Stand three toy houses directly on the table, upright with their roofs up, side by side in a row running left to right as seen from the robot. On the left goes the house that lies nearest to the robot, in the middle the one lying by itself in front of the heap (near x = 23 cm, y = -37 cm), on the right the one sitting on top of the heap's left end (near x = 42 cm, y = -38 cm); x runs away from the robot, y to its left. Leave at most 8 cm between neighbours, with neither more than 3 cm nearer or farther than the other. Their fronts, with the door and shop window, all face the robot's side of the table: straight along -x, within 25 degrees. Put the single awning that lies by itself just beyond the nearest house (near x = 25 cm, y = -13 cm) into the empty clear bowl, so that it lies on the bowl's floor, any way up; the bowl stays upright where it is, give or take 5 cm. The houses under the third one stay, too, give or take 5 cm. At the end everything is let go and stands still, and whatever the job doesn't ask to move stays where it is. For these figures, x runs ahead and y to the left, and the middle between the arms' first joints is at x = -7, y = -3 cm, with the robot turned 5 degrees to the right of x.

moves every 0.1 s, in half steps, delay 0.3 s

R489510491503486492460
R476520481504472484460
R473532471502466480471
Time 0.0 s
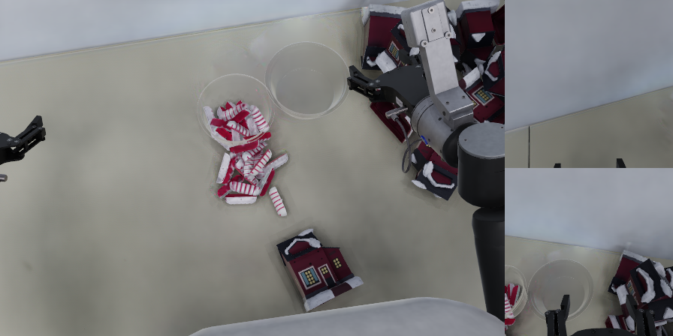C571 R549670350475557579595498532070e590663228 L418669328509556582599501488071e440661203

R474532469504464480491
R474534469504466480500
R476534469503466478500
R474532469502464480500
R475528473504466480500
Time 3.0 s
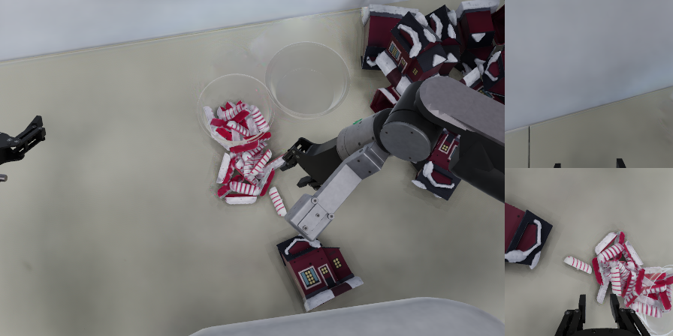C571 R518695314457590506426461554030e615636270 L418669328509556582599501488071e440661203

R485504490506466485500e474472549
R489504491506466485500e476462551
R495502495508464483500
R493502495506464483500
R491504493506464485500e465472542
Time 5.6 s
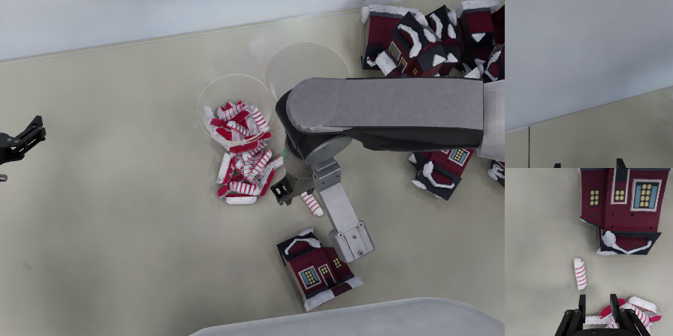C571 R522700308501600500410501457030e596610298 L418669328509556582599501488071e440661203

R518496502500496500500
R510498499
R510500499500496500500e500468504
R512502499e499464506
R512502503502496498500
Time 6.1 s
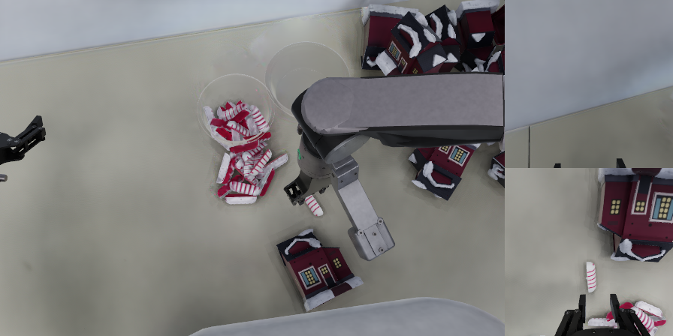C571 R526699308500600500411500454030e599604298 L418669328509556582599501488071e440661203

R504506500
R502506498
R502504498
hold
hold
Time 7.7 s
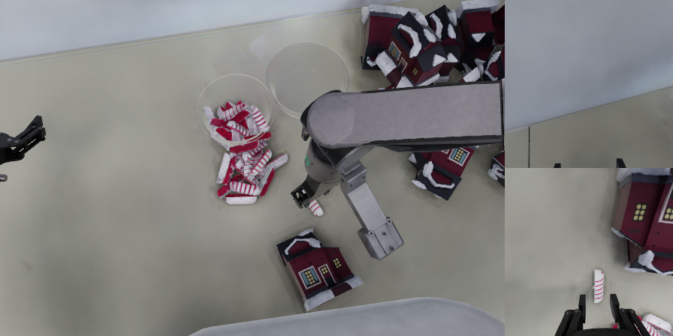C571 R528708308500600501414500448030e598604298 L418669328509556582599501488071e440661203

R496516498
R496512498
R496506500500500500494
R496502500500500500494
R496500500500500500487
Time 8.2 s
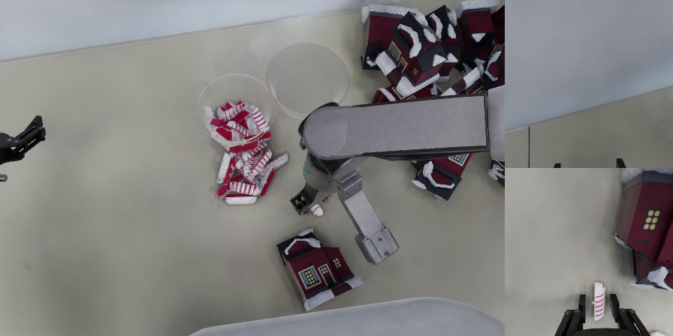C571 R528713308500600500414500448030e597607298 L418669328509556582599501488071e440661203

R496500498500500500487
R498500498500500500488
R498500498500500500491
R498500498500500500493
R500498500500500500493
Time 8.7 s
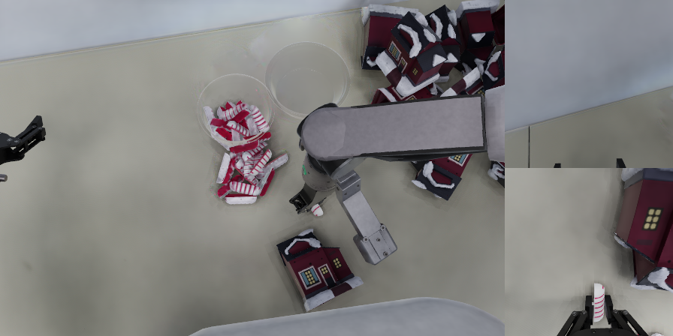C571 R528713308500600500414500448012e596608299 L418669328509556582599501488071e440661203

R500498500500500500495
R500500500500500500504
R501492506
R503484510
R503472521
R505464525
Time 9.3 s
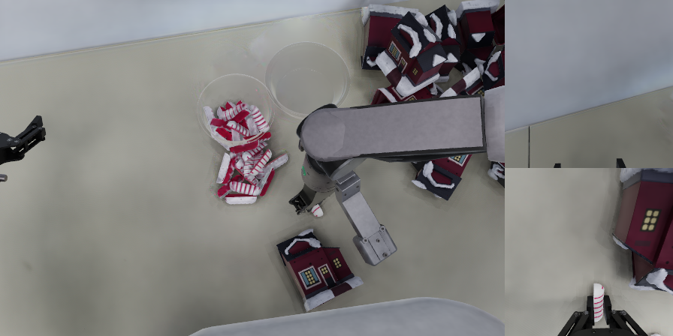C571 R528713308500600500414500448011e597607299 L418669328509556582599501488071e440661203

R505466527504502502500
R503470525
R502482514
R501492510
R501498504
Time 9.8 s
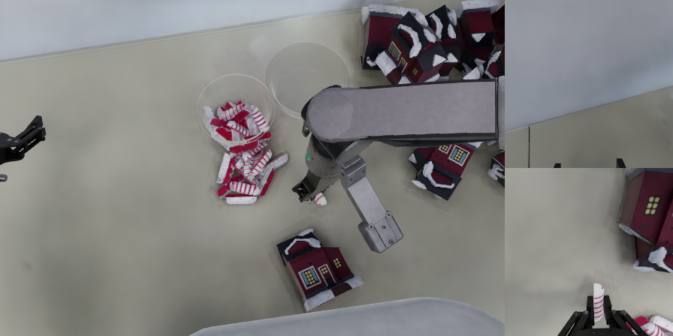C571 R529706312499600500414500449011e598604298 L418669328509556582599501488071e440661203

R501498504
R501498504
R501498504
R500498504
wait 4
R506478529
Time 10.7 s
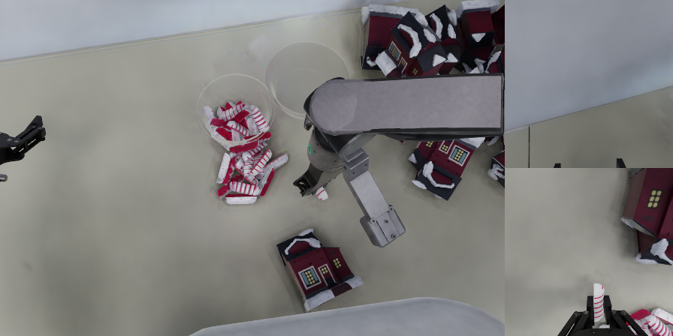C571 R529705313499600501414500449011e599602298 L418669328509556582599501488071e440661203

R513456558
R512454578506504501500
R509466576506506501500
R508474567
R500478568504504502500
R495482572506504503500
R495488558
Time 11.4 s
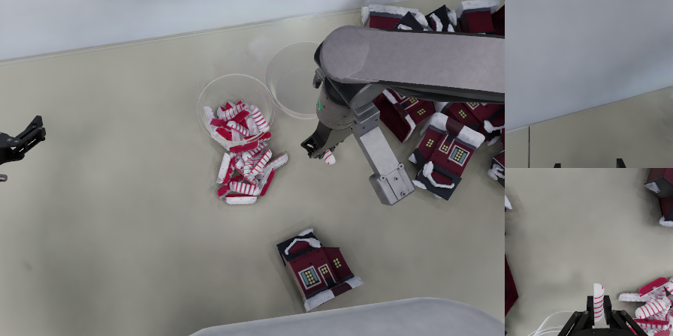C571 R532696329499600502413500450011e598598299 L418669328509556582599501488071e440661203

R491490557504504500500
R488490565504504500500
R490494547
R486500545502504502500
R481504552504506502500
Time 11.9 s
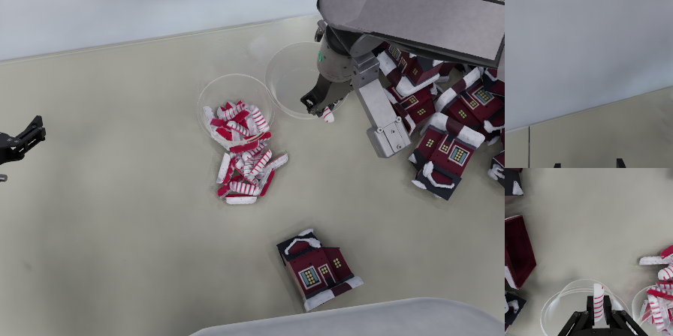C571 R531692346498600506412501453011e593598301 L418669328509556582599501488071e440661203

R481512554504506502500e452502512
R478520544504506502500e452504510
R493540525
R495554505
R499556492
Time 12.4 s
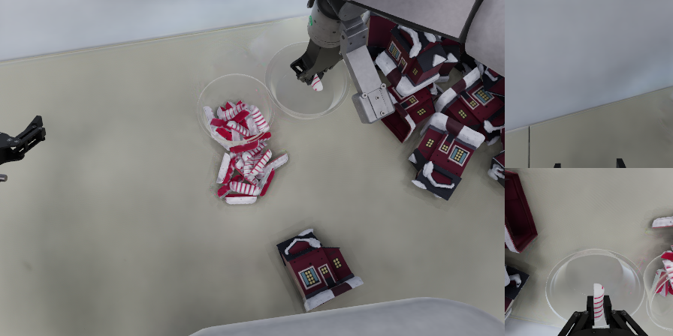C571 R528694359496599510409500458011e585600303 L418669328509556582599501488071e440661203

R499544494
R499538494
R499534494e482504502
R497528494e481500504
R500514500
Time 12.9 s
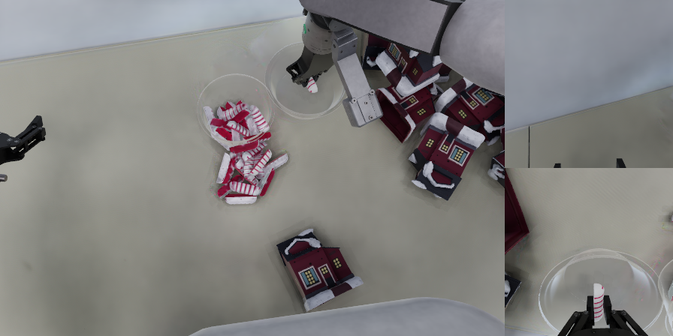C571 R527704360496599511409501458011e580604303 L418669328509556582599501488071e440661203

R498512500
R498516498
R499520496
R499516496
R499514496
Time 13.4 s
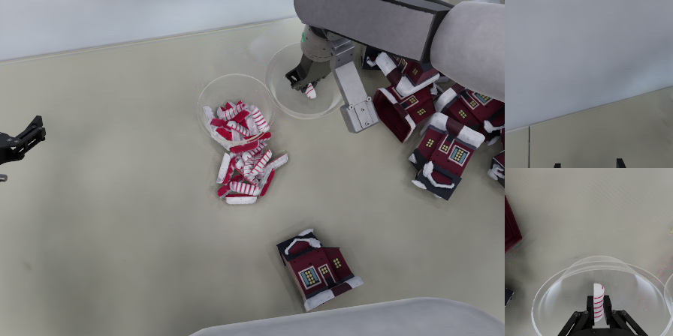C571 R527708360496599510409501458011e578605304 L418669328509556582599501488071e440661203

R499512496e486494502
R499510496498500500520e486492502
R500504500500498498520
R498502500500500498514
hold
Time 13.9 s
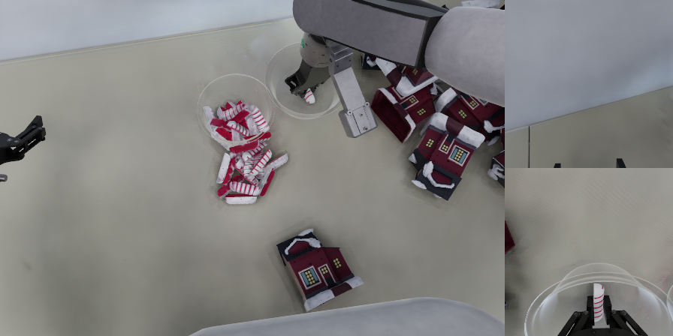C571 R527711360496599510409500459016e577605304 L418669328509556582599501488071e440661203

hold
hold
hold
hold
hold
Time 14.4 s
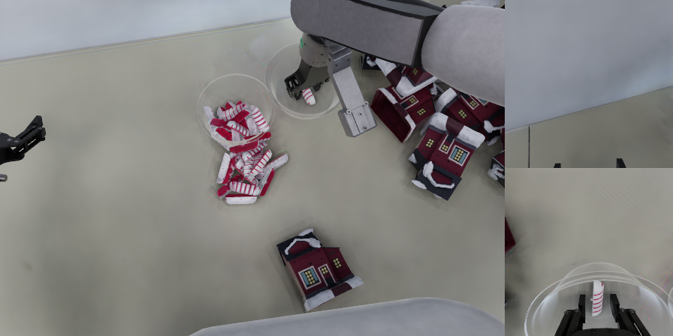C571 R527711360497599510409501459030e577603304 L418669328509556582599501488071e440661203

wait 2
R500468500
R500434500
R499412506
R499412508
R499436478494498501540
R498458447486496502540
R500476452488496501527
R500486452488498499508e504470499
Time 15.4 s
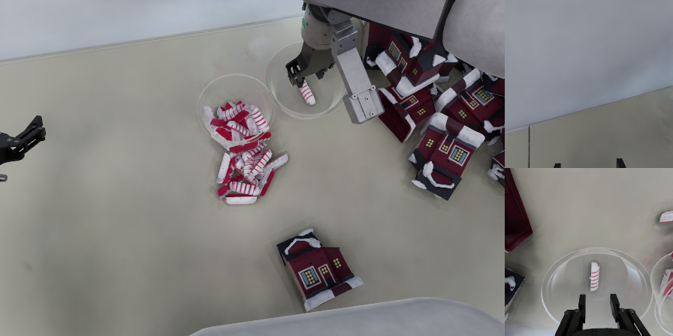C571 R527695357497600507409500459043e580595304 L418669328509556582599501488071e440661203

R496490437484498498500e502470498
R496490437486496498500
R494492435486496498500
R496496433484498498500
R496498451488498497500
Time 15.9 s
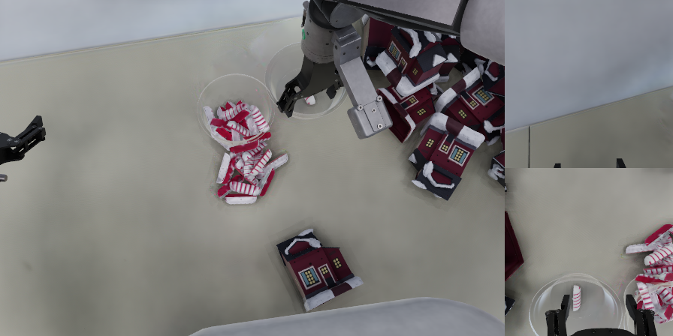C571 R525692341497600493410494457070e582590304 L418669328509556582599501488071e440661203

R496498449488498497500
R492496435487498494500
R495498459492498497500
R494498465494496497500
R492500451491500495500
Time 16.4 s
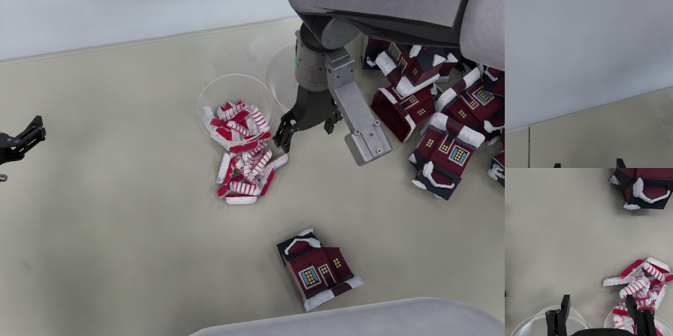C571 R524691325500598479410491458070e582587304 L418669328509556582599501488071e440661203

R491500444489498493500
R492500449491498493500
R492500455493498493500
R493502457493498493500
R494502463493500493500e492512503
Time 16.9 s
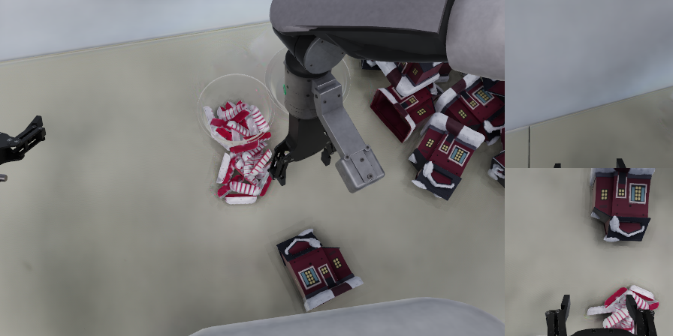C571 R522692312505595471410492458070e578586304 L418669328509556582599501488071e440661203

R494502465493500493500e494514501
R490504465492500497500
R492504467495500495500
R494504471495500495500
R497504473495500495500
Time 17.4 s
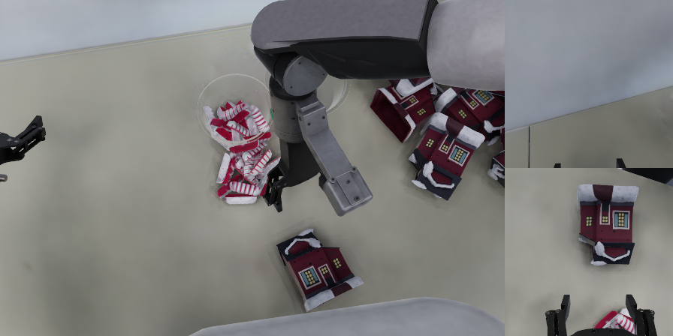C571 R521692303510593465409495458070e575586304 L418669328509556582599501488071e440661203

R499504478495500495500
R497506477495500493500
R496506481497500496500
R498506484497500496500
R501504490
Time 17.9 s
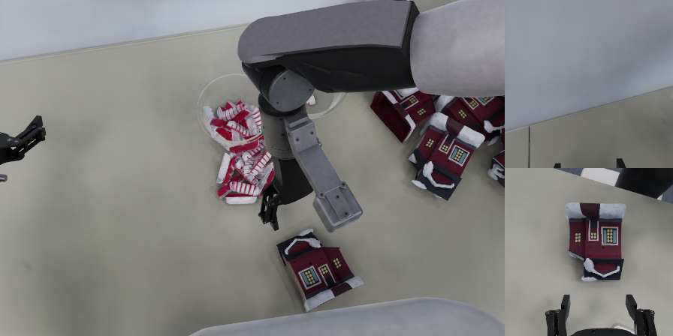C571 R520693297514591461409497460070e571587305 L418669328509556582599501488071e440661203

R499506492
R499506490497500496500
R499506488495500495500
R501508492
R502506496
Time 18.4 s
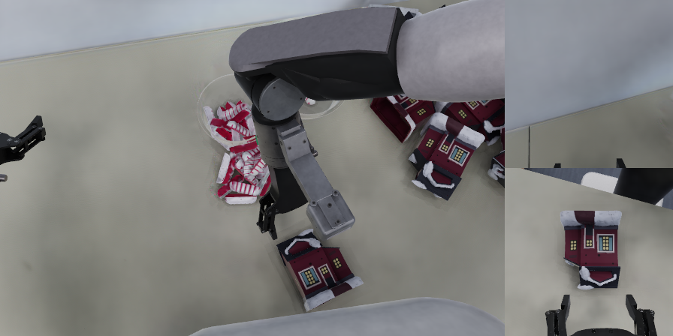C571 R519695294517589458408499460070e569588305 L418669328509556582599501488071e440661203

R500502496
hold
hold
hold
hold
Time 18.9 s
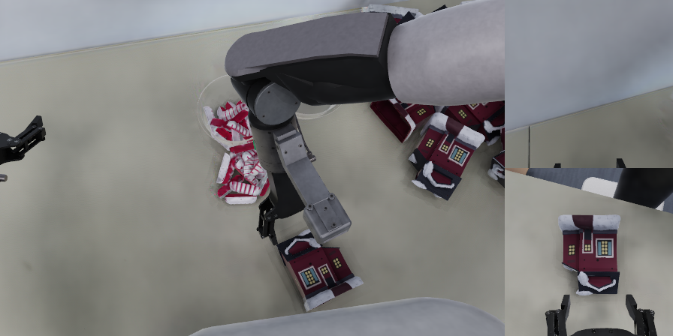C571 R519696293518589457408499460070e567590305 L418669328509556582599501488071e440661203

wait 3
R503516492498500498500
R504532484
R507544477
R509546473
R509538475
R508528481
R505518489
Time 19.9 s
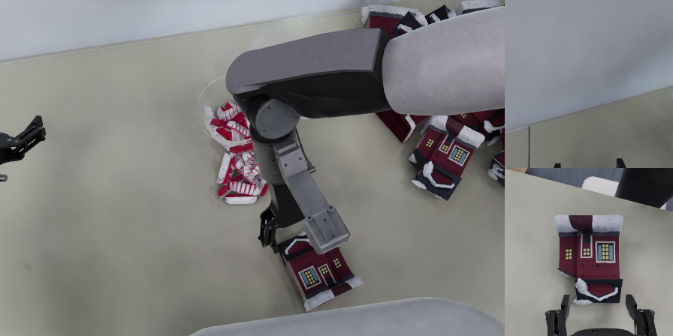C571 R521703290519589458408500460070e567593305 L418669328509556582599501488071e440661203

R505512493e510520499
R502506496500500500460e510516499
R499502496498500500460
R498500498498500500460
R498500500500500500460
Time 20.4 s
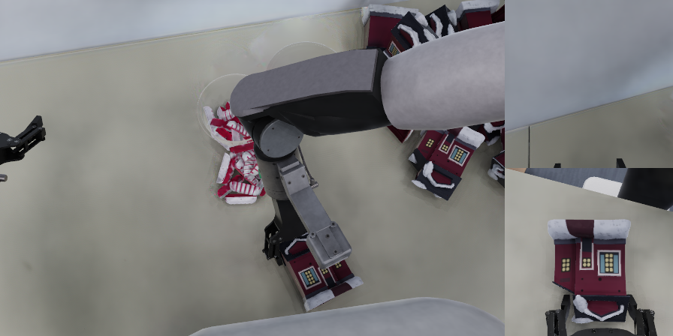C571 R522708287519588457409500460060e568598305 L418669328509556582599501488071e440661203

R498500500500500500460
R500490502504496502490
R499482506508492503490
R499470512511488505490
R498462518515484508490
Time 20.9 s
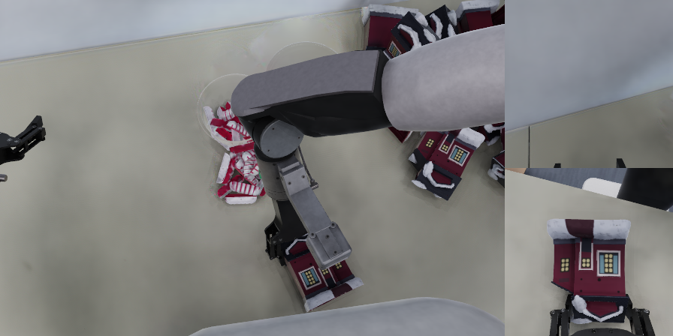C571 R522707287520588458409500458060e569597305 L418669328509556582599501488071e440661203

R497466522515484508490
R497472524513486508490
R498484514507492505490
R499492506
hold
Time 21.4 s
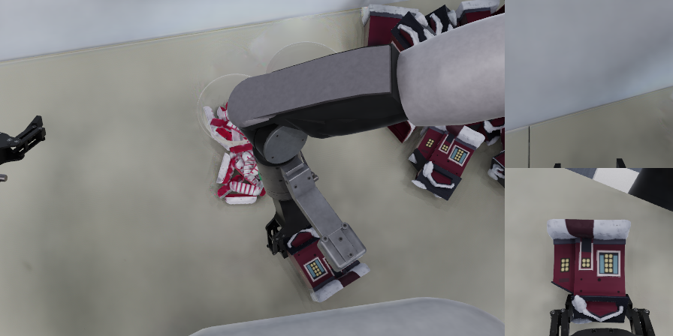C571 R522701291519594471415501447060e571591305 L418669328509556582599501488071e440661203

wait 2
R498488520509496507490
R495476538519490510490
R495472544524488515490
R495474542526488517490
R498478534526490519490
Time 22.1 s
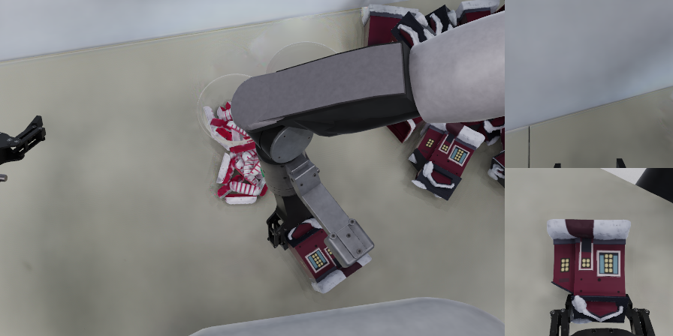C571 R521697297515597482419502442060e577588304 L418669328509556582599501488071e440661203

R496478532528492522490
R501480524527496524490
R502482520529498524490
R504484513529500524490
R507486507527502524490
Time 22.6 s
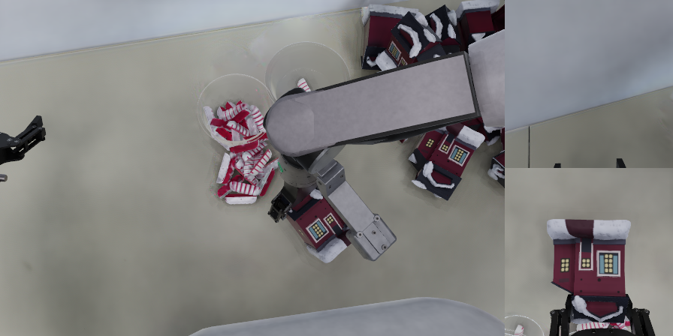C571 R520692307496599510423504436060e589585301 L418669328509556582599501488071e440661203

R510490503527506524490
R510494501527508524490
R515498494526510521490e554542474
R515500492526512521490e547550476
R514504488524514521490
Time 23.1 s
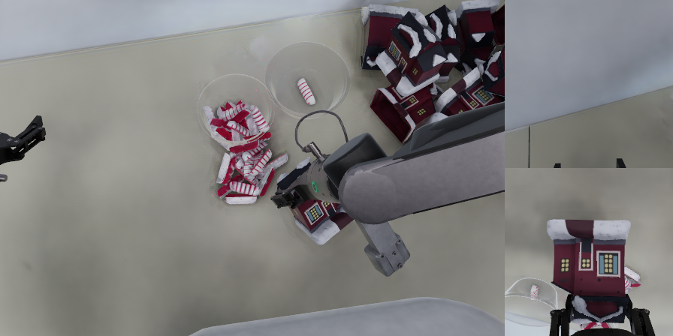C571 R520688311477590536421504439060e602587297 L418669328509556582599501488071e440661203

R514506486524514519490
R514508486524514517490
R514512484524514517490e517578480
R512518481526512517490e513592475
R517526480522516517490
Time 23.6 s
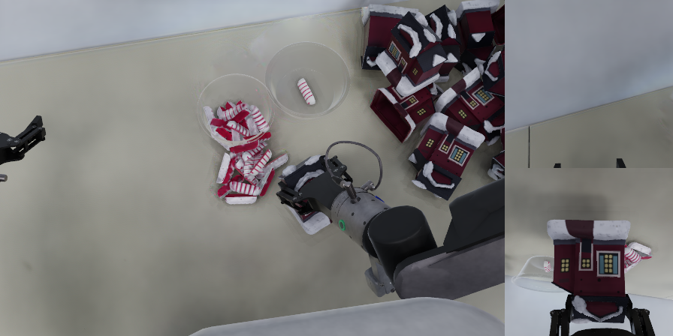C571 R522685312466570563413503450060e610599292 L418669328509556582599501488071e440661203

R514532482519514512490
R504530484517510512490e514594449
R501524488507506505490e531574441
R515530490496506500490
R504518497
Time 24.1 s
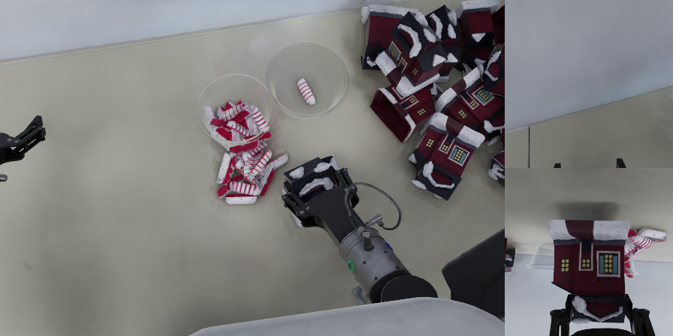C571 R522686311463545581409500459060e610616288 L418669328509556582599501488071e440661203

R504514500
R502512498e513520475
R500508498500500500514e518522470
R508510497498504500511
R504506499498502500509
